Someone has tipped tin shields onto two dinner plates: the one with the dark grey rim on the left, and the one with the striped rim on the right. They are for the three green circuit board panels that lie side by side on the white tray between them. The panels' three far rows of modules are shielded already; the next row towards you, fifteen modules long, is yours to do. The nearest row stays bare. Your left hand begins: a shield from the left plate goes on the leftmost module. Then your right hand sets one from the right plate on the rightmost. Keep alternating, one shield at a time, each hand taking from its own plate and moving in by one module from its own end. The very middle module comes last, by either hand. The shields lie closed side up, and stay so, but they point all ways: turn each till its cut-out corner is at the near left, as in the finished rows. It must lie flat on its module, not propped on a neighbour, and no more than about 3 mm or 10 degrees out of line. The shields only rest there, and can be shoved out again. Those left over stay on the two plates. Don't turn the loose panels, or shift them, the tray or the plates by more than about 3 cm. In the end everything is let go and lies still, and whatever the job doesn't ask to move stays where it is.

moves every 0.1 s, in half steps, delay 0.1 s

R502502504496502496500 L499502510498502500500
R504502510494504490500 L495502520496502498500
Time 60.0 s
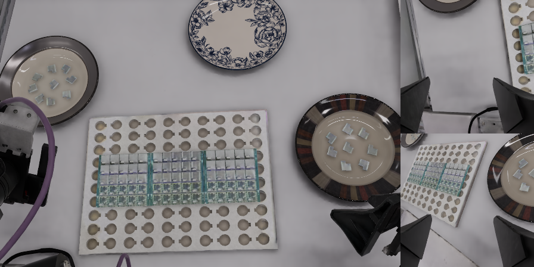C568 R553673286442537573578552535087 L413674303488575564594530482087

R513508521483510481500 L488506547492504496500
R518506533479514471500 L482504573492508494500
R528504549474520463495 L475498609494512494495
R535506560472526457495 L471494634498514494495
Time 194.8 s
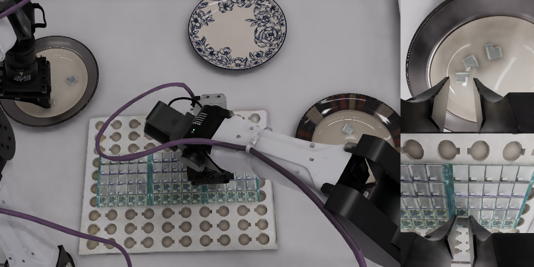C568 R496705306501597524600499502017 L405707352465593490485505599032

R494514500 L494510494
R496514498 L494512492
R498512498 L494512492
R498510496 L494512492
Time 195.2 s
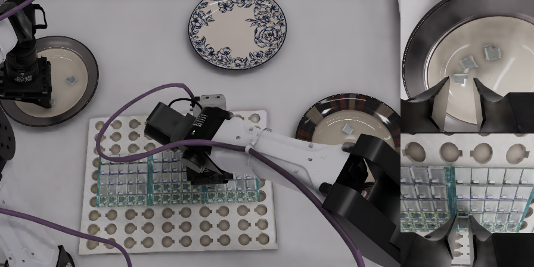C568 R495706306499597525600500502017 L405708352465593491485504599032

R500508496 L494514492
R500508496 L496516490
R500508496 L496516490
R498504498 L495516488
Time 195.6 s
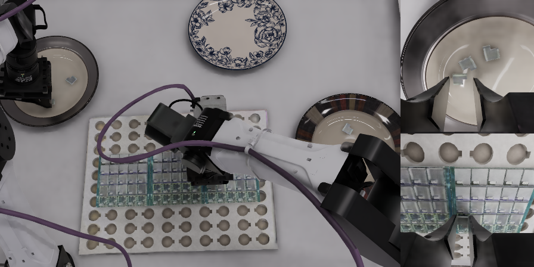C568 R495707306500597525600500502017 L405708353465593491485504599032

L496514490
L495514488
L496512490
L495512488
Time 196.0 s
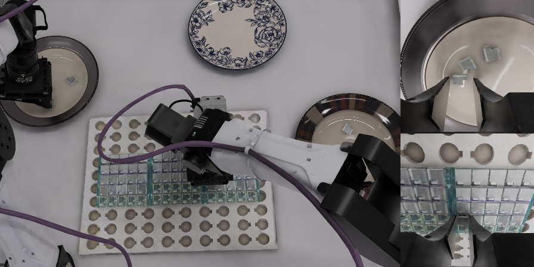C568 R495707306499597525600501502017 L405708353465593491485504599032

L496510490
L496508494
L498504498
L498504498
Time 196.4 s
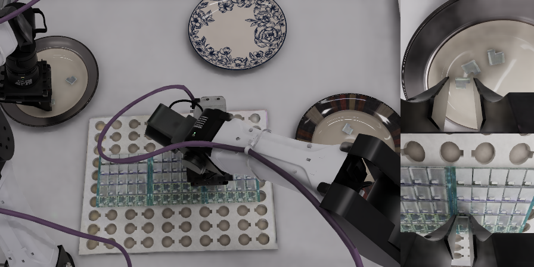C568 R495707306499597524600501502017 L404709351466594491484504599032

L498504498
L498504498
L500504498
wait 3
L498504498
hold
R502500500500500500514 L500500500500500500495
R502500500500500500506 L500498500500500500495
L500498500500500500492
R502500500500500500495 L502498498498500500492
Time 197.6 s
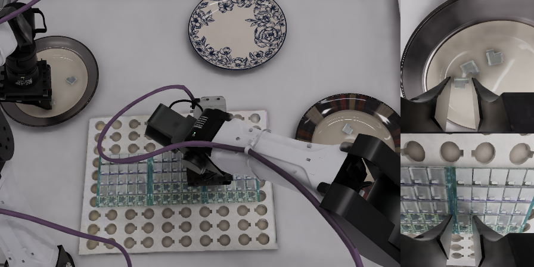C568 R495707306499597524600501502023 L404709352466594491484503599027

L502498498498500500492
L502498498500502500492
L502498500500502500492
L502498500500502500492
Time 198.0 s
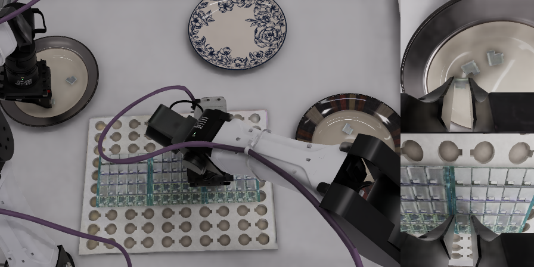C568 R495707306499597524600500502022 L404709352466594491483504599018

L502498500500502500495
L502498500500502500495
L502500500500502500506
hold
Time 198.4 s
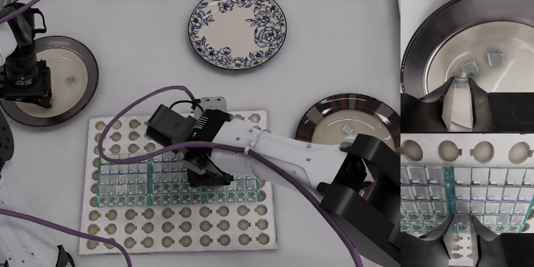C568 R495707306499597524600500502022 L404709352466594491483503599018

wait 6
R496484502502500504500 L500480504504500502500
R492468504504500508500 L499462510510500501500
R490456506506500510500 L499444514514500503500
R488442509509500514500 L497428518518502503500
R500436510507500514500 L505420516520510503500
R513436511505502512500 L510420507518518503500
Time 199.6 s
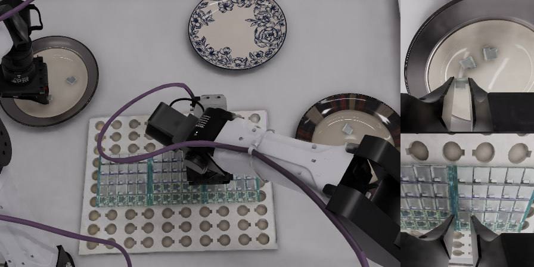C568 R494703306496596526600504502022 L404703353465593497484497599018

R537446514500504508500 L526430493510536503500
R557456515496504502500 L537438484506550504500
R581468514490506499500 L555452477502570504500
R595476513484506495500 L567460471500582504500
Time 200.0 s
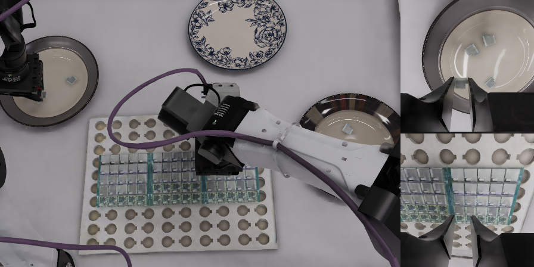C568 R499698309493596526600508498022 L406695349463593503498496600018

R607482511480506493505 L576470466498598502500
R615488508478508493505 L583476468500608502500
R618492506478508495506 L590482467502622502500
R620494506478510499500 L597486469506632502500
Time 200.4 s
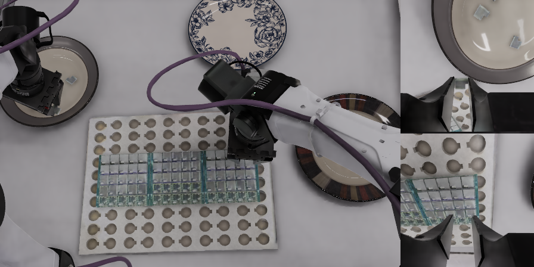C568 R518697314498599517599504488027 L419693338468593516548501588018

R617500508480512501500 L603490469508642502500
R613506510480512503500 L607492471510648501500
R607512509480512503500 L613496468510654500500
R600518507480512505500 L616500464508658500500
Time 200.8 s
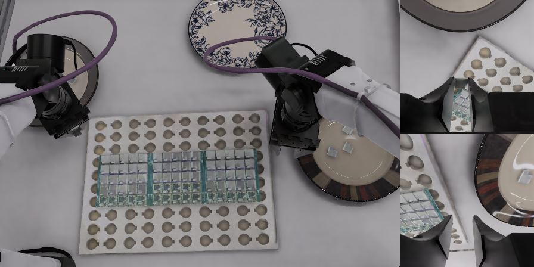C568 R537699317499600508597502476029 L433693327485594531592502538018

R588520506482512505500 L618502460506660498500
R578522504484510505500 L618502454506662498500
R560524505488508505500 L614506452504658496500
R550528502490506504500 L612508448504656494500
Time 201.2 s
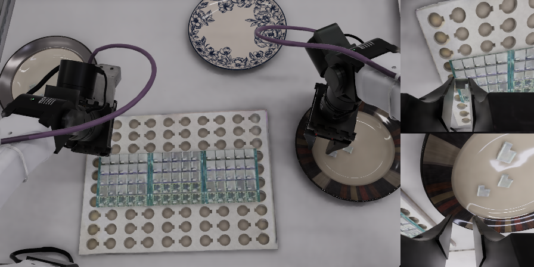C568 R551702320498600502594502466029 L448695317509595530593503464018

R530528499492502504500 L604510449502648492500
R516526497492500504500 L597514445502640492500
R504518498494496502500 L587514446500626490500
R498512498496496502500 L577516446498614492500
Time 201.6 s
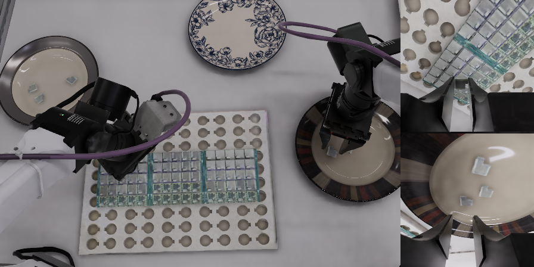C568 R556704320497600500593502463029 L459698310524595519557502418018

R500508496 L566516455498594492500
R500508496 L556520459496580492500
R500508494 L541520470494556492500
R500506494494498500500 L531516478492538494500
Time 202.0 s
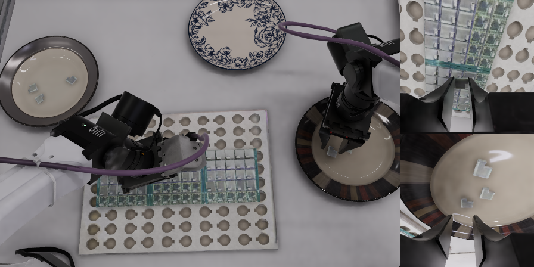C568 R555705320497600500593503464029 L467699305531595508515503401018

R500506494 L523510485492522492500
R500504496 L521506487492514494500
L519504489492508492500
L517504489492506494500
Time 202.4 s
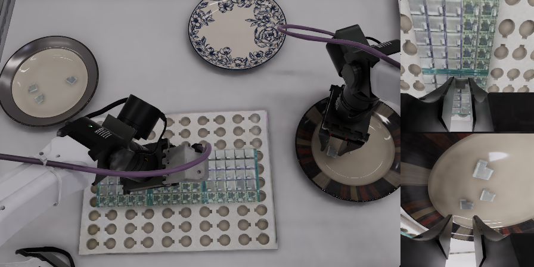C568 R555706320497600498594502465029 L468701304531595504505503400018

R500496504 L517504489492506494500
R500496504 L517504489492506494500
R500496504 L516502491492504494500
R498496504 L512500495496502494500
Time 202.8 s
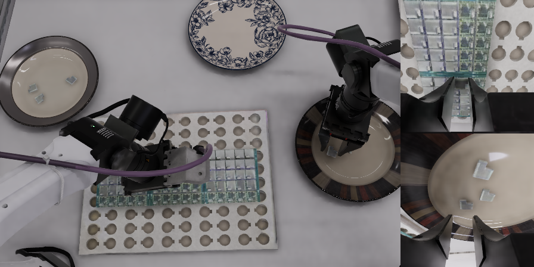C568 R555706320497600498594502465029 L469701303532595502503501400018

R498496504 L508496500
R498496502 L506494504
L504494506
L502494506
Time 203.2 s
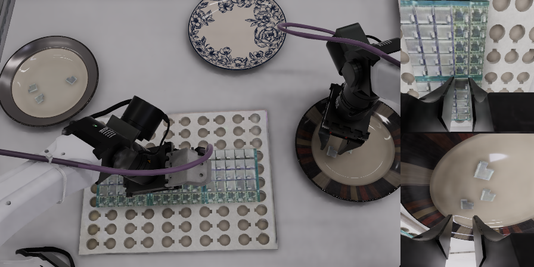C568 R555706320496600498594503465029 L470702302534594499502498400018

L502494506
L502494506
L502494506
L502496506
L500496506
L500496504
L500498504
L500498504
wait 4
R504506500 L502506502
R506512502 L504514500
R510518501 L506522498502502500500
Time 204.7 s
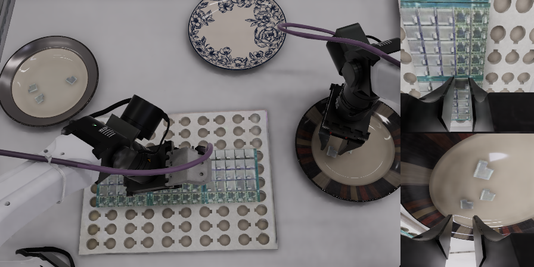C568 R555706320496600498594503465029 L470701302535594500502499400018

R512522501500502500500 L506530494
R514526497 L501534490
R512528497 L495538488
R510526496 L493534488
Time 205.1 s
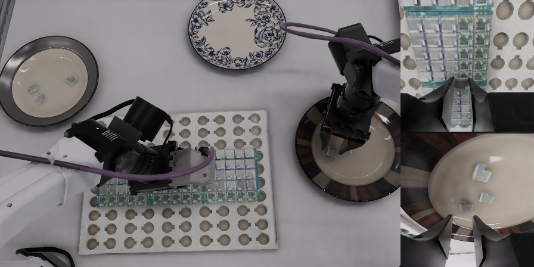C568 R556706320496600498593503464029 L473702303537593503500503400018

R508524498 L491534488494498504500
R508522496 L489532487494498506500
R508522496 L489530485494498506500
R508524494 L487528485492498506500
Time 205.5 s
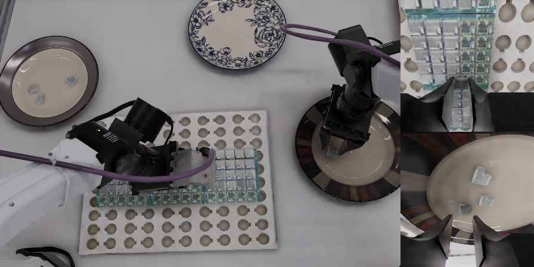C568 R556707321496600498593503464029 L473703304538593504500504400018

R508524494 L487528485492498506500
R508524494 L487524487492498506500
R508524496 L492516490496498504500
R508522496 L496506496
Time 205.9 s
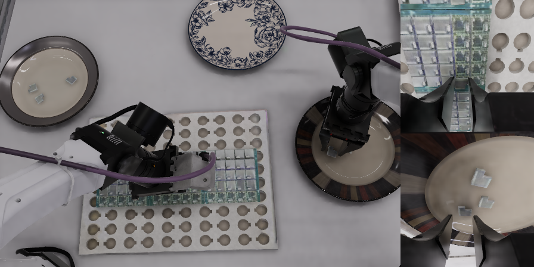C568 R556709321496600498593503464029 L471706302535594501500501400018

R508520496
R508518494
R508518494
R508518494
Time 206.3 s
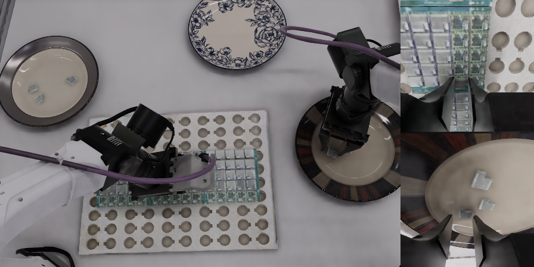C568 R556709321496600498593503464029 L471707302535594501501501400018

R508516494
R504508498
hold
hold
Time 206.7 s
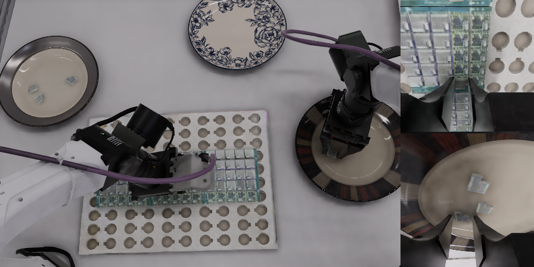C568 R557711320496600497593503464029 L471707302535594501501501400018

hold
hold
hold
hold
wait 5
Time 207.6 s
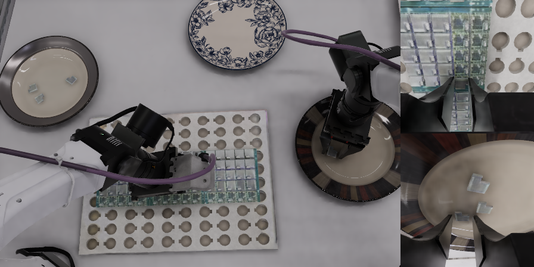C568 R557711320496600497593503464029 L471706302535594501501501400018

hold
R500504500 L500500500498500500514
R500504500 L500500500498500500505
R500506500
R500504500 L500500500500500500495
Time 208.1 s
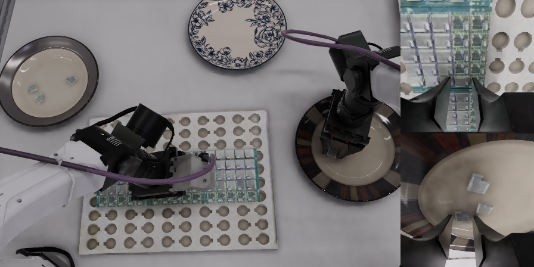C568 R557711320496600497593503464029 L471706302535594501501501400024

R500506500
R500506500
R500502500500500500495
R500498500500500500495
R500498500500500500492
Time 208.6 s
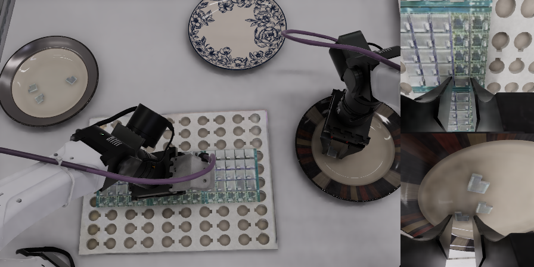C568 R557711320496600497593503464027 L471706302535594501501501400024

R498498500500500500492
R498498500500500500492
R498498502500500500492
R498500500500500500492
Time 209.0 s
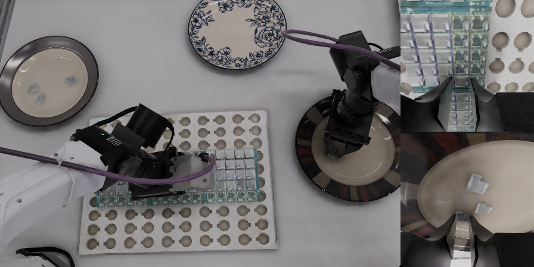C568 R557711320496600497593503464017 L471706302535594501501501400024

R498500500500502500493
R498500500500502500495
R498498500500502500495
R498500500500500500506
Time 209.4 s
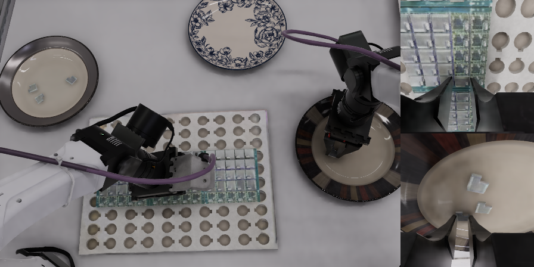C568 R557711320496600497593503464016 L471706302535594501501501400024

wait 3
R499480510508502502500 L504484506506500496500
R495460516514502505500 L507468512512500493500
R493446520520500505500 L509458516515500489500
R491434524524500507500 L509454516517500489500
R485432519520490505500 L495464518512496493500
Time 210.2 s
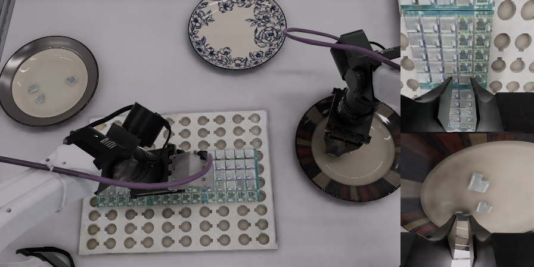C568 R557708321495600502593506465016 L472702304539592508501508400024

R481440511514480503500 L483472521506494498500
R468448500506460498500 L462476532498486502500
R456444494502442496500 L444472545496482504500
R441444491498422494500 L429470560492478506500
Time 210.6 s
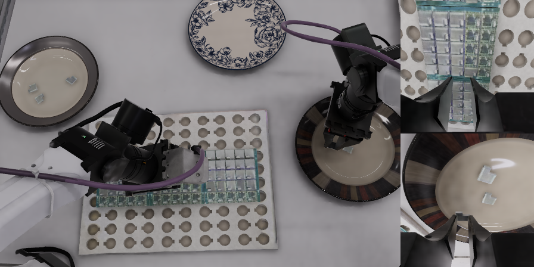C568 R553703322493600506597508476016 L468698307539592511508509401024

R441454481494408490500 L419478560488478507500
R438472467489392487500 L407494561482476507500
R436482459487380485500 L401502561480476507500
R430482461493368484500 L395504569484478503500
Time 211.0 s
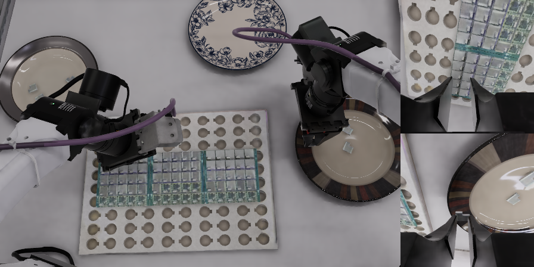C568 R541700320494600501597506522016 L454695318533594513525505403024

R426480468497362488500 L394502577488480501500
R422478472502354492500 L390500586492484498505
R421476474504348494500 L390500590494488498505
R419476476504344494500 L392500589496492498505
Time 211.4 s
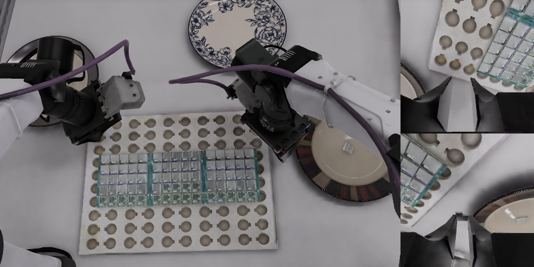C568 R527700314498600498562503578016 L436695332529595515539502408028

R417478476504342496500 L392504587496496498500
R417478478504342496500 L396508581496500498500
R419480480504344496500 L398512579496502498500
R423478482504346496500 L405520571494504496500
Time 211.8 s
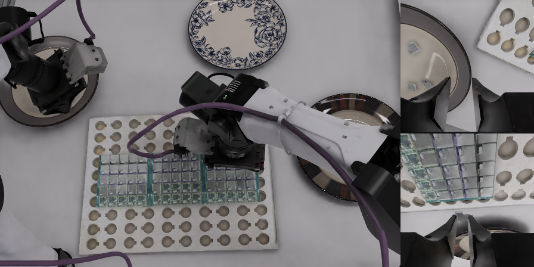C568 R515700309499600498502502600016 L421695346527595517544503410029

R423478482502350496500 L411526565494506496500
R427480484502356496500 L423532554494506496500
R431482485502360496500 L430536546494506494500
R437488485502370496500 L446536533494508494500
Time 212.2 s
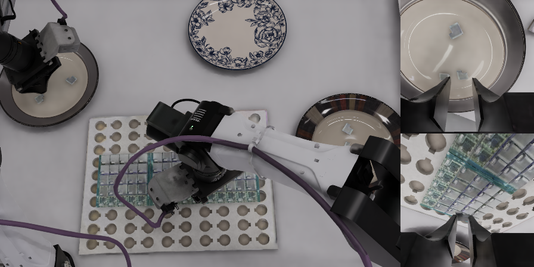C568 R502700306500600499432501573016 L405699359526595517545504411029

R441490487500378496500 L453534526494508494500
R445494489500392498500 L473530511494506494500
R449494491500402498500 L484524503494506494500
R459496490500418498500 L494516494496504494500
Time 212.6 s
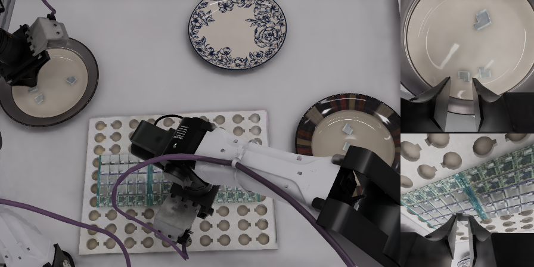C568 R494703304502600499405502530016 L399703364526595515543503410029

R462494492500430500500 L496510494496502494500
R470490494500450500500 L496510494496502494500
R474488497502464502500 L496508494496502494500
R480482499502478502500 L496510496498502494500
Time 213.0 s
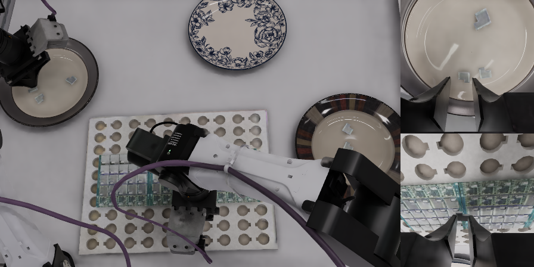C568 R491705303503600498400503505016 L399703364526595515542502409029

R484482499502486502500 L496512494496502494500
R488480499502490502500 L496512494
R488480497502492502500 L498508496
R490480499502492502500
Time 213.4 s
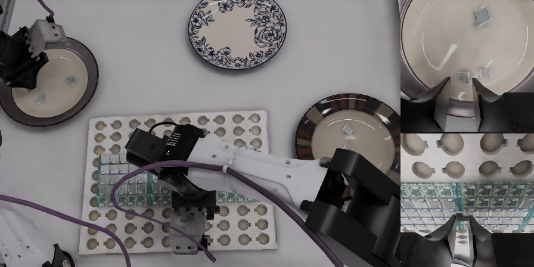C568 R490705303502600499400502502016 L398705363528595513542500409029

R490480497502494502500 L504496500
R492482498 L502496502
R498484498 L502496502
R504490498 L500496502
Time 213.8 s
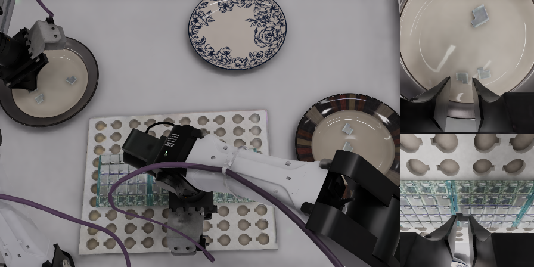C568 R488703303500600500400500499016 L398705363529595512542499409029

R508494498 L500496502
R506494498 L500496502
R502494500 L500496502
R500494500 L500496502
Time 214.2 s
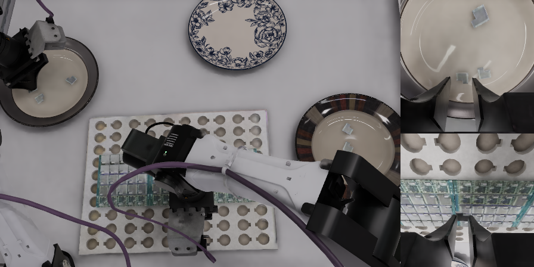C568 R489703303502600499400502499016 L398705363529595512542499409029

R498494500
R498494502
R498494502
R498494502
R498494502
R498496502
R498496502
R498496502
R496504496 L496504498
R496512492502500502500 L492512498500498500500
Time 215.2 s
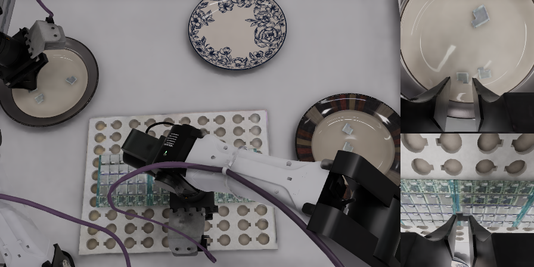C568 R489703303502600499400502499016 L398705363529595512542499409029

R496522490 L492516498
R497530486504500500500 L492522496
R501532486 L492524496
R505532490 L492526496
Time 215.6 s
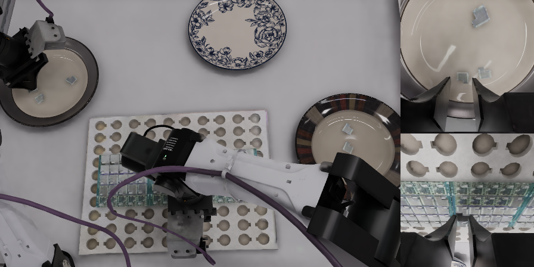C568 R488704302501600501400501497016 L398705363529595512542499409029

R504526494 L492526494
R508526498 L492526494
R508522498 L494528492
R510522496 L494530492
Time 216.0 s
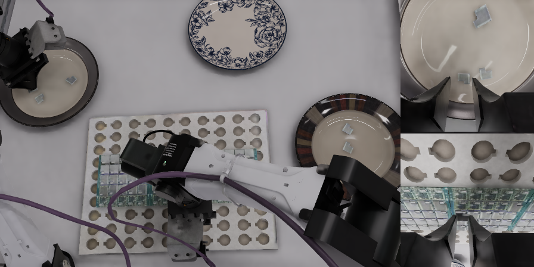C568 R487705301500600502400500497016 L398705363529595513542500409029

R510522496 L494532492
R510522496 L494532492
R510518496 L494532492
R506514496 L496532490
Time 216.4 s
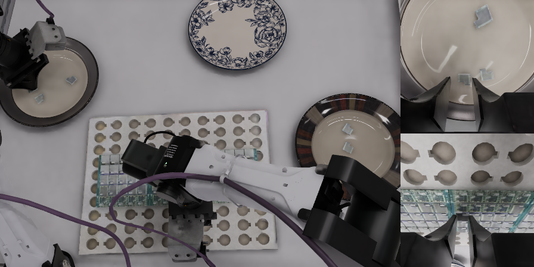C568 R488706301501600502400501498016 L398706364529595513542500409029

R504510498 L494528492
R502508498 L494528490
R500506498 L494528490
R500506498 L494528490
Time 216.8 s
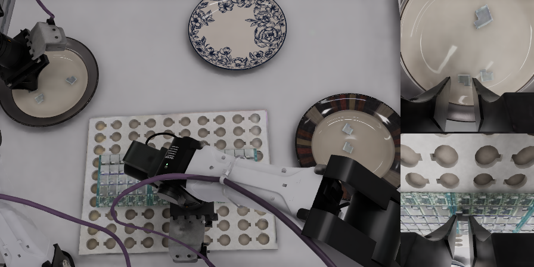C568 R488707301501600502400501499016 L398707363529595513542500409029

R502506498 L496524492
R502506498 L498520496
R502506500 L500512498
R502506500 L502506500
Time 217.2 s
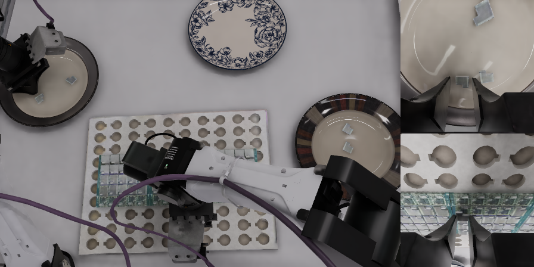C568 R488707301501600502400501499016 L397709362529595513543499410029

R502506500
R502504500
R502504500
hold
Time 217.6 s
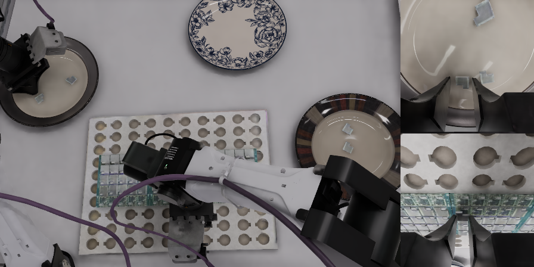C568 R488707301501600502400501499016 L397709362529595513543499410029

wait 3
L502504498
hold
hold
R500500500500498500514 L502500500500500500495
R500500500500498500506 L500498500500500500495
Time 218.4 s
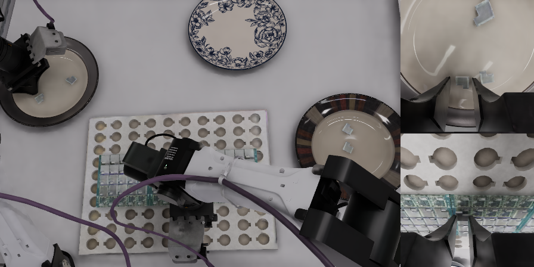C568 R488707301501600502400501499017 L397709363529595513543499410029

L500498500500500500492
L502498498500500500492
L502498498500500500492
L502498496498500500492
